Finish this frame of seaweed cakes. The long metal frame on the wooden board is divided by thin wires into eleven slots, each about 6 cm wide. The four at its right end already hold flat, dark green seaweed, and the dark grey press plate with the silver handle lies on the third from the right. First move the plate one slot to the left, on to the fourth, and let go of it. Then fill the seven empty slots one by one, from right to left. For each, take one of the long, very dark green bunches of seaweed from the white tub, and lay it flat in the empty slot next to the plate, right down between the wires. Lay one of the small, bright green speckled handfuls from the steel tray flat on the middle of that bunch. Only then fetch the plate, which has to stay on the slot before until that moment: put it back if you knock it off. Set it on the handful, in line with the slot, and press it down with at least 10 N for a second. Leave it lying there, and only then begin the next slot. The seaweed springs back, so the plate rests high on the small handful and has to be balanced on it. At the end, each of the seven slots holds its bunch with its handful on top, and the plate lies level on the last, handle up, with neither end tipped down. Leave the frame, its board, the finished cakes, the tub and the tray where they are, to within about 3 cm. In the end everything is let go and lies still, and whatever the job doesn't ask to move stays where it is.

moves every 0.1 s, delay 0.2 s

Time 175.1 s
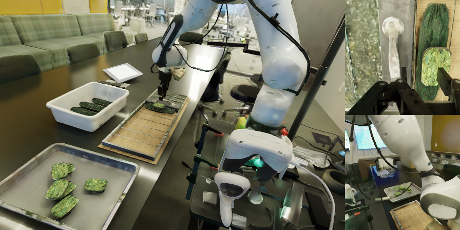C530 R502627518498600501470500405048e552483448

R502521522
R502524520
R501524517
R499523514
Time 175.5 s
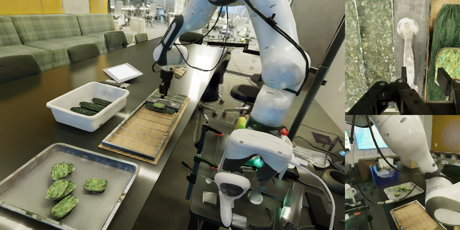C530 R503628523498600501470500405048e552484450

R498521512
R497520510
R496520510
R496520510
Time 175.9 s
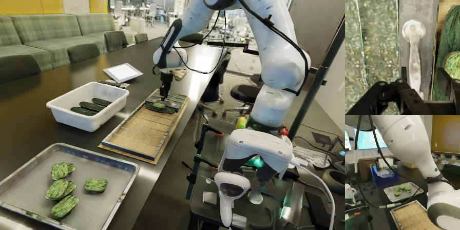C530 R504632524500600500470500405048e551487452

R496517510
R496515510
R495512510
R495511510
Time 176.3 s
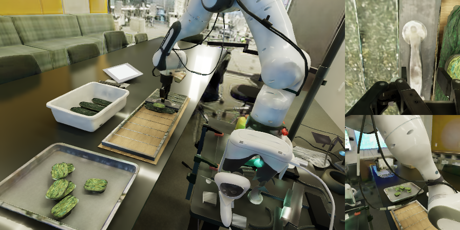C530 R505635524501600500470500405048e550489453

R495510510
R496510510
R497510509
R499508506
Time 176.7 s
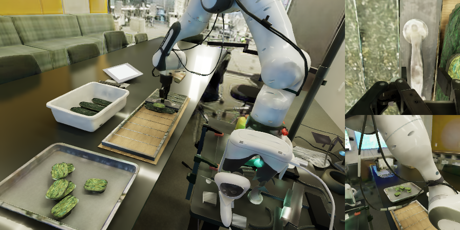C530 R504635525500600500470500405048e550490454

R499504504
hold
R500498500
R501497499
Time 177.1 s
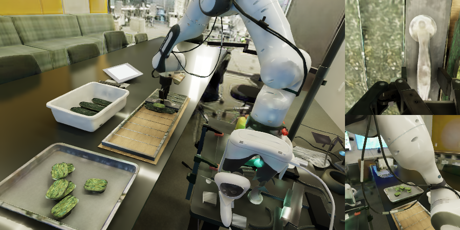C530 R503638527500600500471500404048e550493456

R501498498
R501498498
R501498498
R501498498
R501498498
R501498498
R501498498
R501498498
R501498498
R501498498
R502498498
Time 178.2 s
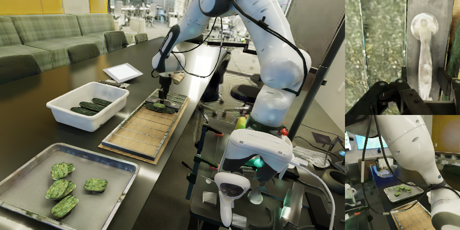C530 R503638527500600500471500404048e549493456

R502498497
R502499497
R501499498
hold
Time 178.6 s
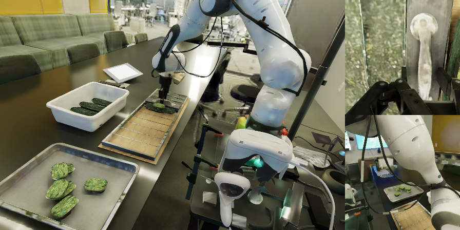C530 R503638527500600500471500404048e550493456

hold
hold
R500500500500500500460
R500500500500500500460
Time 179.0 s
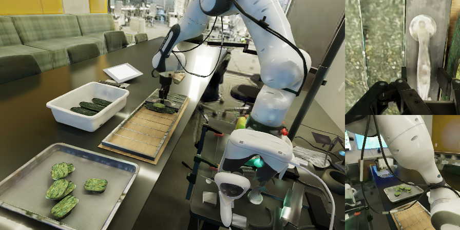C530 R503637527500600500471500404048e550492455

R500500500500500500460
R500499500500500500466
R500499500500500500475
R500499501500500500481
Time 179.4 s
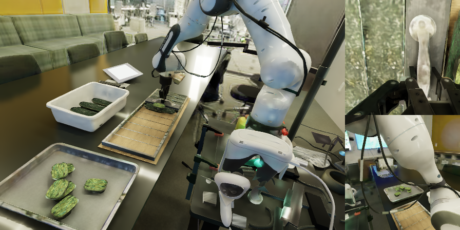C530 R503637527500600500471500404023e550492455

R500494501500500500481
R500488501500500500481
R501480501
R501473501
R501469498
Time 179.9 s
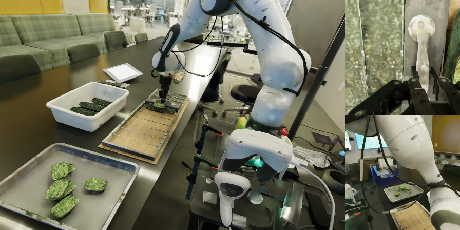C530 R503637526500600500471500404019e550491455

R500469494500499500490
R497477485
R495485478
R494492474
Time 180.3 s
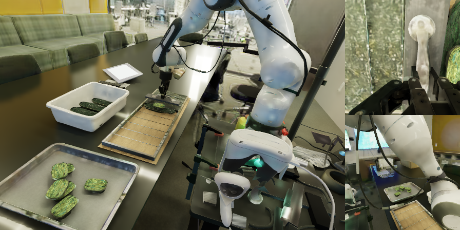C530 R503630527499600500471500404019e552488453

R493495473
R495496482
R495497486501499500490
R496497490
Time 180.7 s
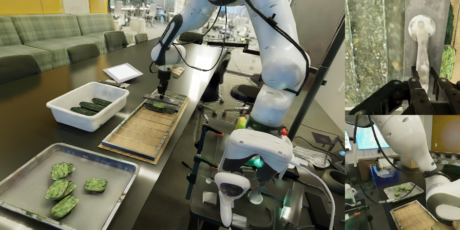C530 R500627518500600498472499404019e552484449

R495497491
R496497494
R496499497
R496502499
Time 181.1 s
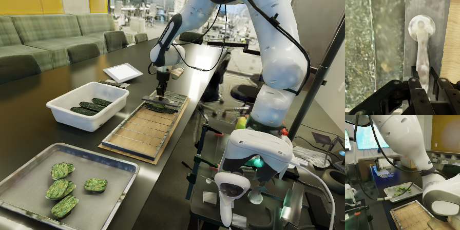C530 R499628513501600498473498404019e551483447

R497504501
R496506501
R495508501
R494508502
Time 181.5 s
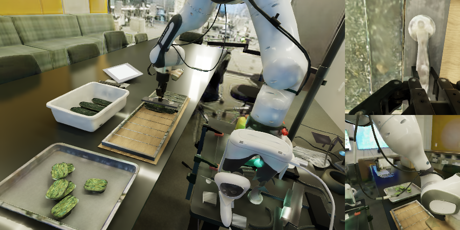C530 R499628512501600498473498404019e551482446

R494507503
R494505505
R494505506
R494504506
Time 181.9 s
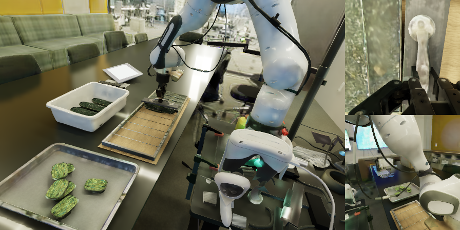C530 R499629510501600498473498404019e551483446

R494504506
R495504505
R496503504
R496502503
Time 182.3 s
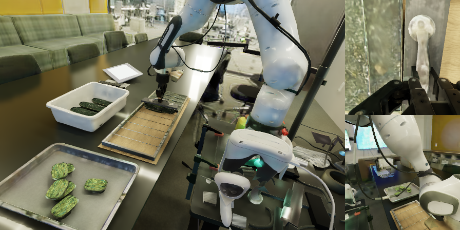C530 R499630511501600499473499404019e551483447

R496501503
R497500502
R498500501
hold
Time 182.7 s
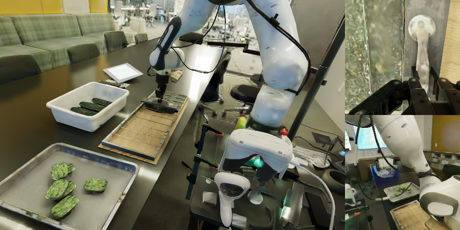C530 R498630512500600500473500404019e550484447

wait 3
R501509499
R501516499
R500521499
R499518500
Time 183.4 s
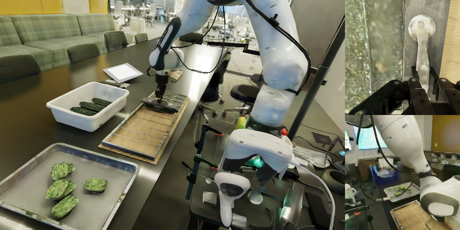C530 R498631512500600500473500404019e550484447

R499521500
R499523500
R499526500
R500529500
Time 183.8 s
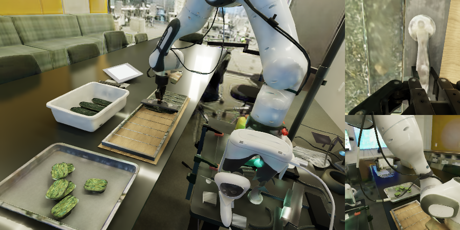C530 R498632512501600500473500404019e549485448

R500531500
R500534500
R500537500
R500537499
R500537499
R500537499
R500537499
R500537499
R500537499
R500537499
R500537499
R500537499
R500537499
R500537499
R500537499
R500537499
R500537499
R500537499
R500537499
R500537499
R500537499
R500515499500500500539
R500493499500500500539
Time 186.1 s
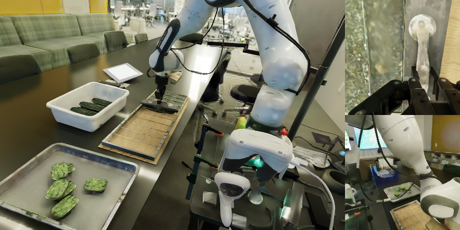C530 R498633512500600500473500404019e549485448

R500493499500500500539
R501492500500500500529
R503486498500500500521
R504480497500500501512
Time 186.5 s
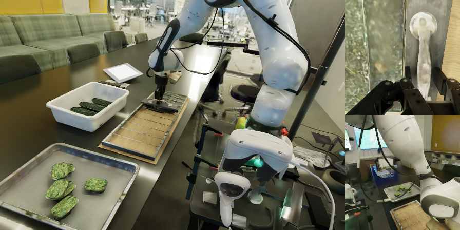C530 R497632512500600500473500404042e549485448

R504466496
R504455494500501502500
R498450489
R492450484500501502500
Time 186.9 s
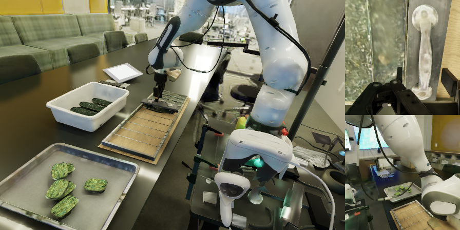C530 R495628514498600501473501404059e550483446

R482461479500501502500
R475474476
R471487476500500501500
R467495478500500501500
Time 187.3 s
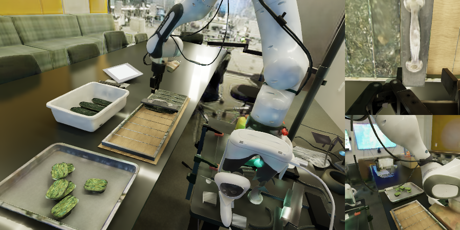C530 R489616513494600502472501404059e554477443

R464499482
R461501485500501501500
R460504487500501501500
R459505488
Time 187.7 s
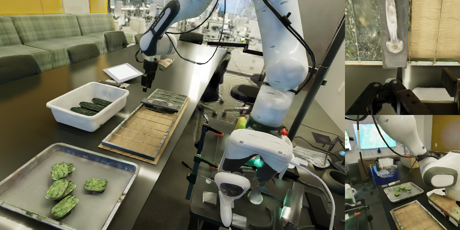C530 R477611505491600503471501404059e551477438

R458506488500501501500
R457506488
R457506488500501501500
R457506489
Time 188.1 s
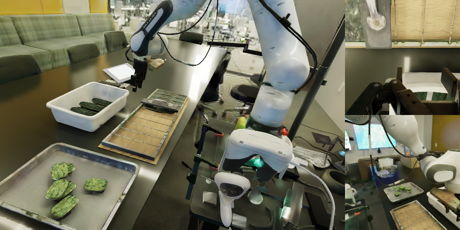C530 R463611500488599504470500405059e547480437

R457506489500500501500
R457506489500500501500
R457506489500500501500
R456506489500501501500
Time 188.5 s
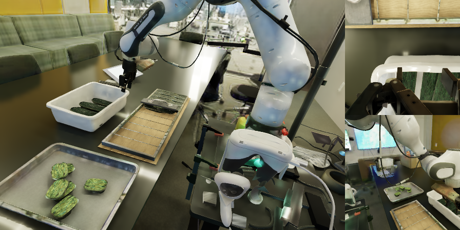C530 R449611495485599505469500405059e541485435

R456507490
R456508490501501500500
R456513491501500500500
R457518491501500500500
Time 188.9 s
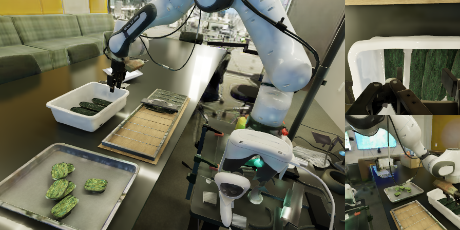C530 R436611491482598505468499405059e536491434

R463525494
R469528496
R475528499
R484521502
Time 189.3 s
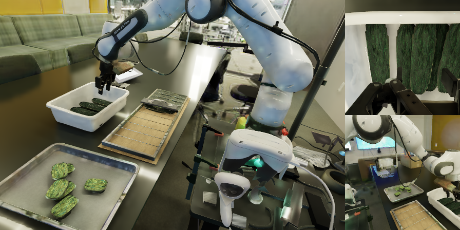C530 R423614486480598505468498405059e531499433

R488518503
R492516503
R494515502
R495515501
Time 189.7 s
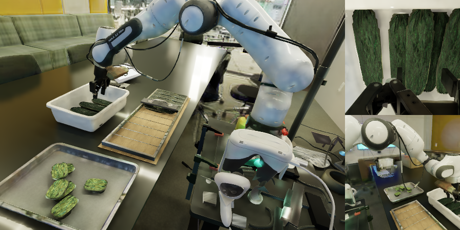C530 R418619485480598505468499405059e527507433

R496514501
R497514501
R497513501
R497513501
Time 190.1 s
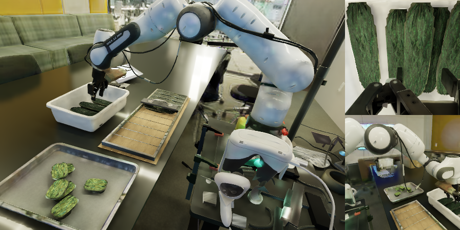C530 R415622485480598505468499405059e526512434

R499511501
R501509501
R503507502
R504505502
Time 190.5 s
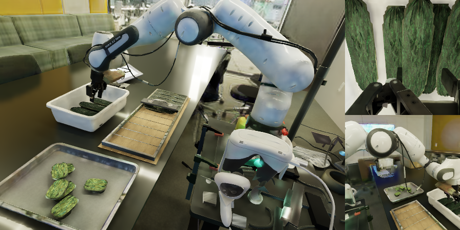C530 R413624484480598505468499405059e525515434

R504504502
R505504502
R504504502
R503503502
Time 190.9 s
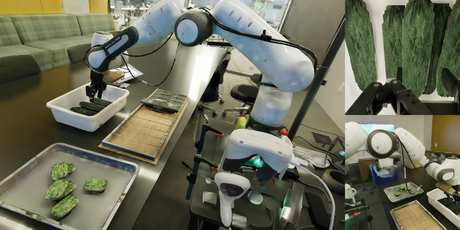C530 R413625484481598506468499405059e525515434

R502502502
hold
hold
hold
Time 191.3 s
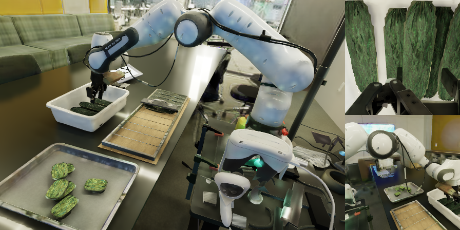C530 R414626485482598506468500405059e525516434

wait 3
R500506498500499501500
R500512498500498501500
R499520498500497501500
R499524499501496501500
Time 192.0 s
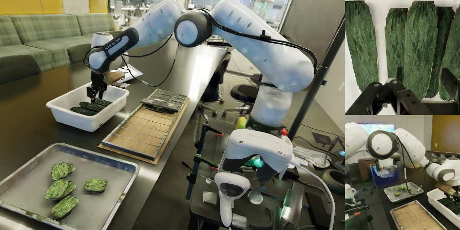C530 R414626485482598506468500405059e525516434

R497524501501496502500
R495517502501496502500
R494514503501496503500
R494511503501497503500
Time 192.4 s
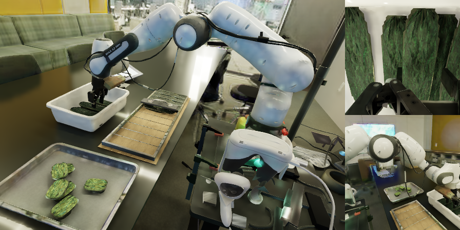C530 R415633484484599505469500405059e524520434

R494510503501497503500
R495510503501497503500
R495510502501497503500
R495510502501497502500
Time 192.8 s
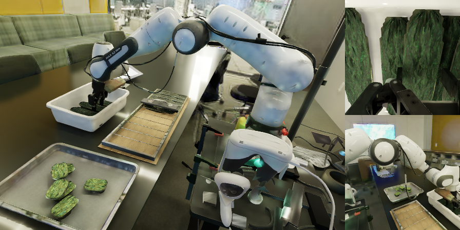C530 R415636484483598505469500405059e524523435

R495509502501497502500
R495506502501497502500
R495504502501497502500
R496502502501497502500
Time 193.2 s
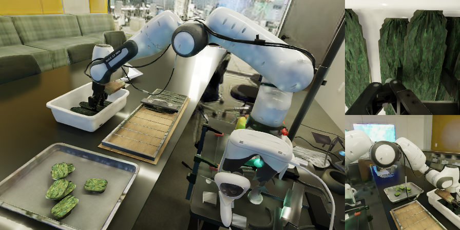C530 R415639484483598505470500405059e523525435

R496501502501497502500
R497500502501497502500
R497500502501497502500
R497501502
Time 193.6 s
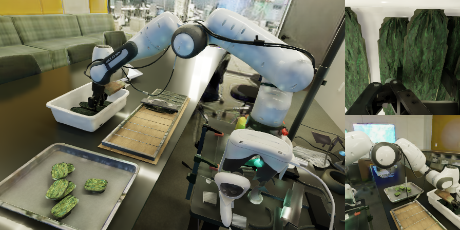C530 R415640484483598505470500405059e523526435

R498501501
hold
hold
hold
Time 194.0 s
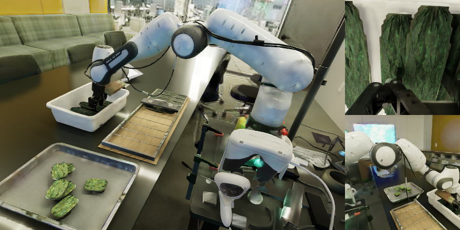C530 R414640485482598506472501404059e523526435

hold
hold
R500499499499501500460
R500499499499501500460
R500499499499501500460
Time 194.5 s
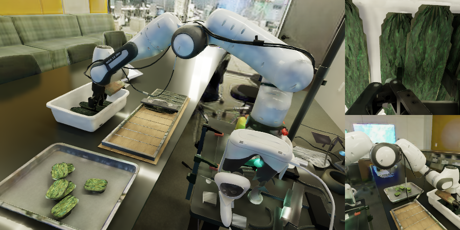C530 R414640485481598506473501404057e523526435

R500499499499501500460
R500499499499501500460
R500498499499501500460
R501491499499501500460
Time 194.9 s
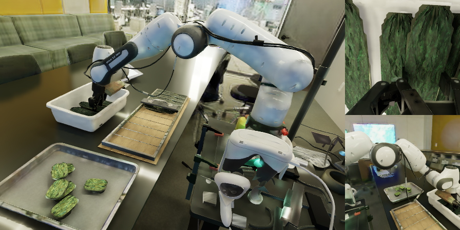C530 R414640485481598506472500404046e523526435

R501484499
R502469498
R504456497
R508442496
